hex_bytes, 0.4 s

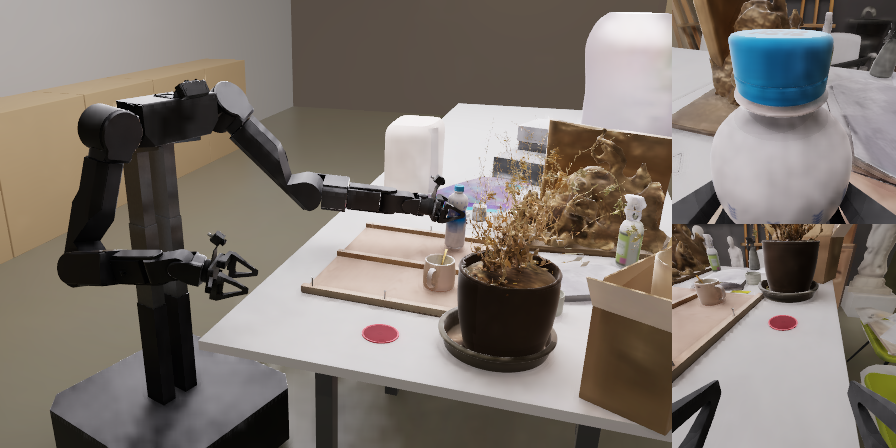R -211 657 1403, 97 20 -10, -10 0 -99, 100. L 390 659 1918, 98 19 1, 1 0 -100, 54. Base. Camera 787, 0 34 94, 100 0 0

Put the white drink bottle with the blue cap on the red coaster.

80080080080080080001CA8682F76882B7CB809DF9800800800
